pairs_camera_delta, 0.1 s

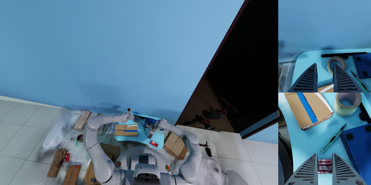R 111 486 1377, -28 53 80, 47 -66 59, 41. L -98 282 1388, 13 13 98, 97 20 -15, 47. Camera 1408, 2 -66 -75

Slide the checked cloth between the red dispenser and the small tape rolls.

R: position x=-1 y=+7 z=+7 grip=+1 | L: position x=+0 y=+0 z=+0 rotation rx=+0.0 ry=-0.1 rz=+0.0 grip=+1
